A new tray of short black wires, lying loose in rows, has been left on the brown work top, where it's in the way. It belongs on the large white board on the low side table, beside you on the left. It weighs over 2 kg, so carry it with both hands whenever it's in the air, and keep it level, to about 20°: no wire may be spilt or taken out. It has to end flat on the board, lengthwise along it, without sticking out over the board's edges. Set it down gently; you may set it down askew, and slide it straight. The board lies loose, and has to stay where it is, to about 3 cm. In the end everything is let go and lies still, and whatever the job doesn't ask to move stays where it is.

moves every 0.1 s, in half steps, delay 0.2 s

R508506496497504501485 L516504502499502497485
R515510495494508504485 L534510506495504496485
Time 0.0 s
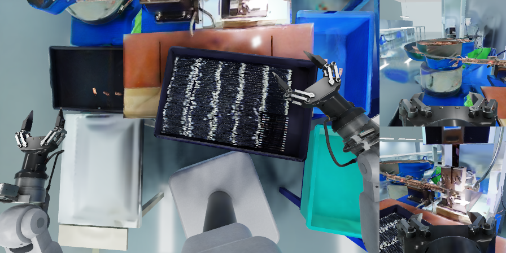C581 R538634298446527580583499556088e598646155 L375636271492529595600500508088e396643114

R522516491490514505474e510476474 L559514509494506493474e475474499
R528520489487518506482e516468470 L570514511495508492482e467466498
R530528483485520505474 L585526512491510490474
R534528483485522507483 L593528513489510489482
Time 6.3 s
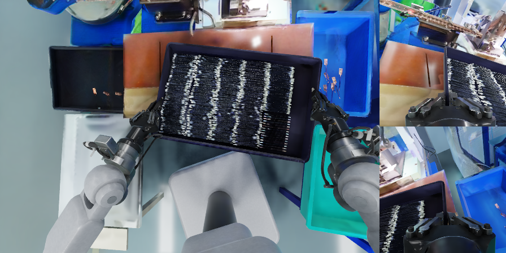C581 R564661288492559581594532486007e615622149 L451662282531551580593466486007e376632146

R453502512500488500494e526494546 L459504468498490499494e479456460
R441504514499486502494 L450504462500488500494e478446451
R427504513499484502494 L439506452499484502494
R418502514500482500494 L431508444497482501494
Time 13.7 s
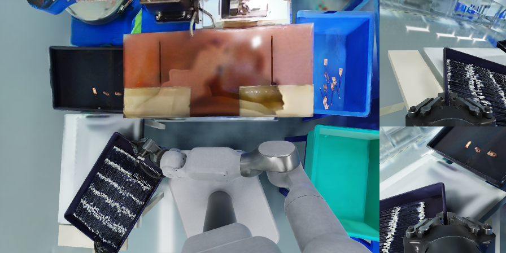C581 R397734248423558524549532581007e541659231 L360734141438552559549467581008e435613071

R501506498498498499516 L498498506
R503506497498498499516 L498498506e515508501
R504504500501500498513 L498498506e515508501
R507508505 L497498503
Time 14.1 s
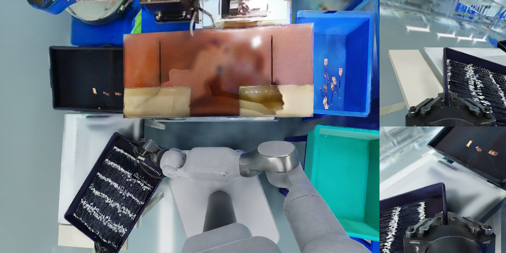C581 R397734248422558523548533581015e541659231 L360734141438551559549467581008e437614071

R507510503 L495496502
R507512503 L495498502
R507510503 L497498501
R514494497
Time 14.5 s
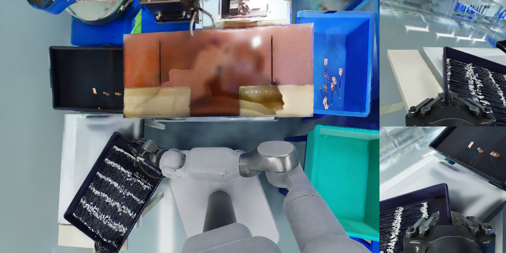C581 R396733248422558523548533581023e541659231 L360734141438551559549466580008e439615071

R520476492
R542466469502496501477
R557460444503490503477 Le523508500
R569470413509476505486 Le527510502
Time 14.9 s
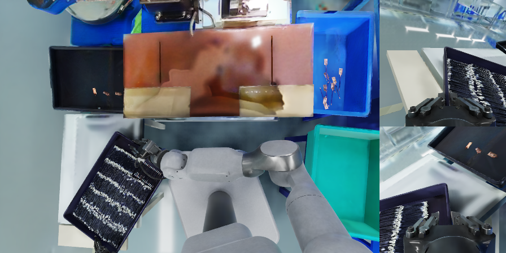C581 R401730248423558525549531581015e546659233 L359734142438551560549466580007e439615071

R586488419518470503500
R596504425525464503500 L498500495
R589500420526458505500e585470512 L498500495
R591504427526458505500e578468510 L498500495
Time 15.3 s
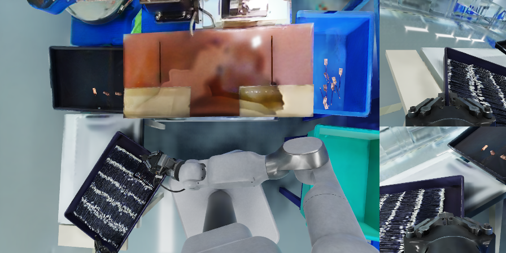C581 R413725231417554515532525592000e560656235 L360734142438551560549466580007e442616071

R589506427526460505500 L498500495e523508502
R588518424522466504500 L498502495e523508502
R586522430518472503500 L500502496
R551550459511484500500 L498502495
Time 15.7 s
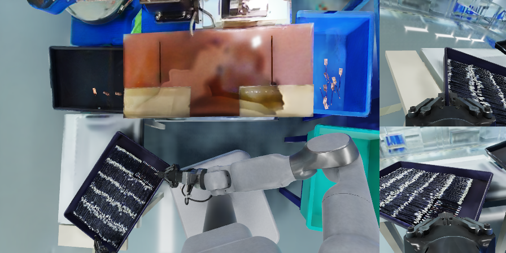C581 R430725213412548497501507600000e574650237 L360734142438551560549466580007e443617071

R515574488506492500500e490524475 L497502497
R484560520e475526480 L499502497
R475540540
R468512552503508499500 L502500501500494500494
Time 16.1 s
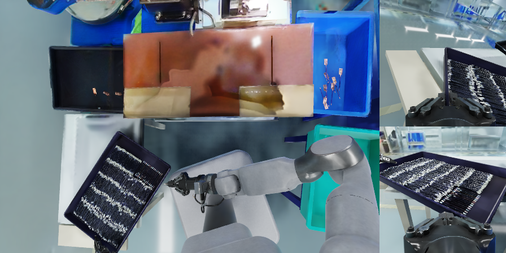C581 R437735203412546489488501599000e576651235 L359734142438551560549466580007e444617071

R475504557503512499500 L503500503500490500494
R471500572503516499500 L508498514501486498494
R466500579503518499500 L511498521503484499494
R462500584504520500500 L515496529503484499494e531518507
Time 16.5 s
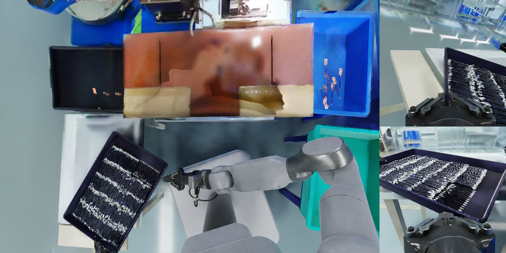C581 R430736210412547493493502600000e571653234 L359734141434552555544467584007e447618071

R462502584503520499500e479516488 L516496532502484501494
R460500585503520499500e476516485 L515494535502482501494
R459500583503520499500 L516494538504482500494
R457502580503520499500 L516494542504484500494
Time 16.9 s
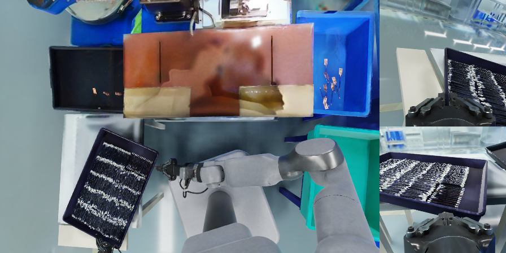C581 R422736224412547503504501600000e566656233 L361734144427552545531468589007e453621073

R457502580502520501500 L516494542504484501494e507522511
R457502582502522501500 L517492545504484501494e502524511
R455502581503522499500 L517494547503484499494
R454502579503520499500 L518494549503484499494
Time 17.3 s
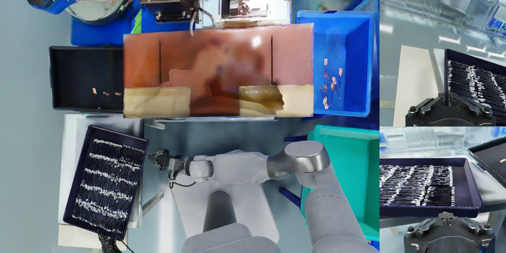C581 R412736236413547514517501599000e557659231 L363734148421551534519467593007e457626076

R454500579503520499500e450512486 L518494549504484501494
R458500574503518499500e451512484 L518494549504486501494
R460502566503518499500 L516494549504488500494e497532520
R471502555503516499500 L516494544503492499494e488524515
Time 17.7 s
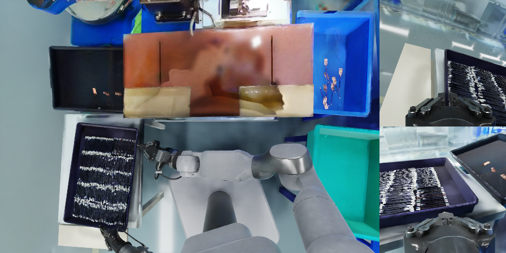C581 R403735247415547524527501596000e548661229 L365734153418551524507467594007e459632079

R476502547503512499500 L513494541502494501494
R486502537500508500500 L511494534
R491500531500506500500 L509496529504500501494
R503500520 L506496524
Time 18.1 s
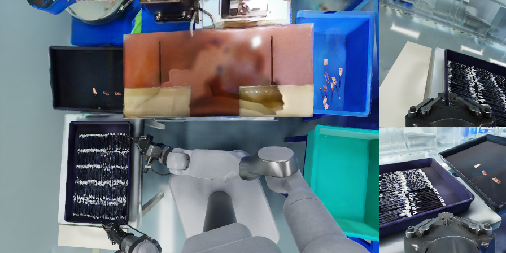C581 R396736254417547531535501594000e541662227 L366734158416551517499467594007e459637082

R512498515 L506496519e487502500
R512500513 L504496517e486498497
R512504515 L504496517
R512506515 L504496517
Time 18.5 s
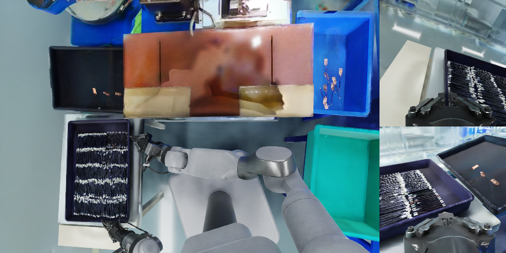C581 R395735255417547531536501593000e539662227 L367734159416551516497466594007e459638083

R512506515 L503496514
R510504514 L502496511
R507504511 L501496509
R504502508 L500496506
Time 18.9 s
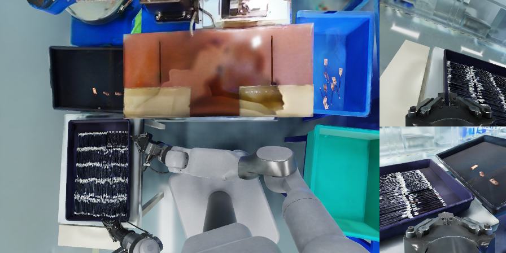C581 R396735256418547532537501593000e540662227 L367734160416551517499466594007e459638083

R504502506 L499496504
R503502503 L497498501
L497498501
hold
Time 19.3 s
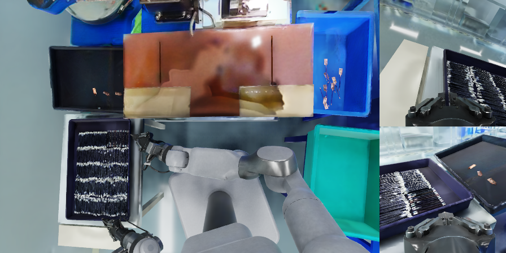C581 R396736257418547532537501593000e540662227 L368733161416551518499466594007e458638083

hold
L500498500500500500520
L500498500500500500520
L501502498498500499516
L504512489
L505514487
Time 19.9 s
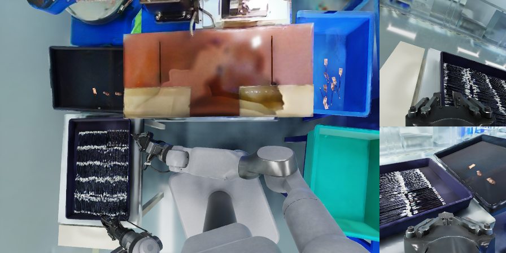C581 R397736257418547532537500593000e540662227 L367731163415549519501465594026e458638083

L507512488
L505510491
R506492496 L503500491499498497509
R512486490 L503490491501498498509
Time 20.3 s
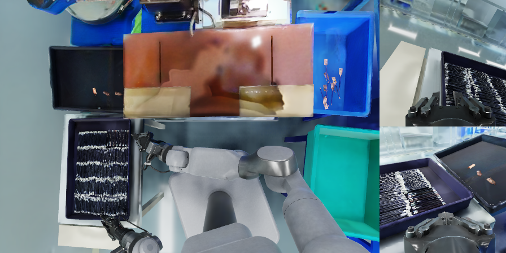C581 R397736257418547532537500593000e541662227 L367732162415550519500465594026e458638083

R524478481 L507466488500500500506
R531472475 L511452483
R535464468 L518440481
R535460464 L523434479
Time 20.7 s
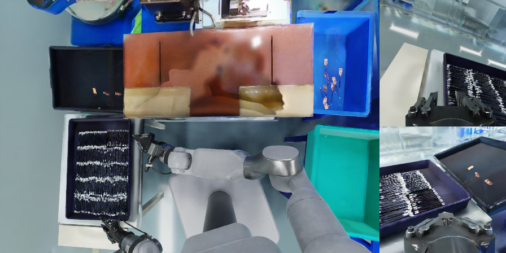C581 R401732256418547533538500593000e546661228 L369728159416551518499466594034e459633080

R533464463 L527438480
R529468468 L526446482
R520478475 L519462488
R513486481 L514476492e496474488
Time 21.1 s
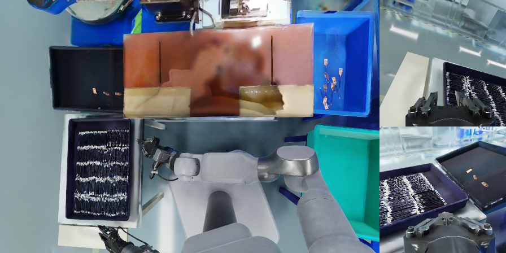C581 R408724251418547533538500593000e555661228 L373716155416551518500466594034e462624075

R507496488 L508488496e492488493
R505502493 L503494503
R502504494
R502504494
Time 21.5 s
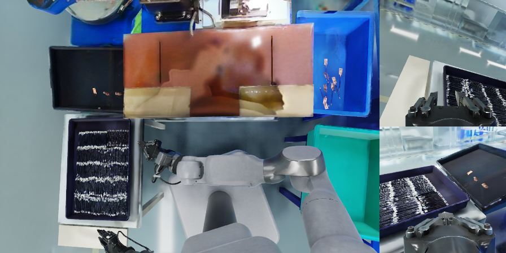C581 R409722249418547533537500593000e557660228 L375713154416551518499466594034e462620073

R502504494
R501504496
R501502496
hold
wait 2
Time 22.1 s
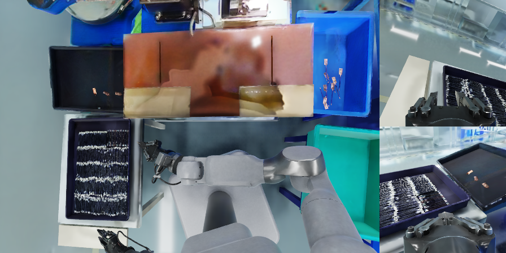C581 R409722248418547533537500593000e558660228 L375713154416551518499466594034e462620073

hold
hold
hold
hold
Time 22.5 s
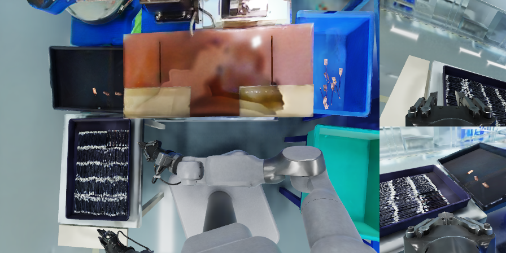C581 R409723248418547533537500593000e558660228 L375713154416551518499466594034e462620073

hold
hold
hold
hold
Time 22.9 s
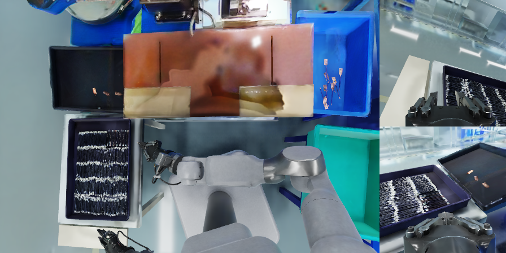C581 R409723248418547533537500593000e558660228 L375713154416551518499466594034e462620073

hold
hold
hold
hold
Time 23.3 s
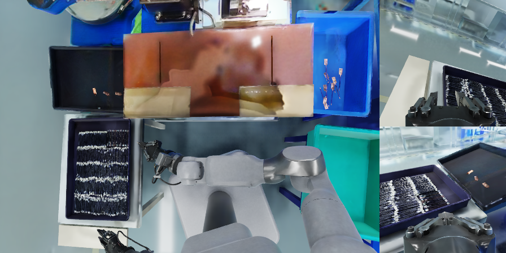C581 R409723248418547533537500593000e558660228 L375713154416551518499466594034e462620073

done
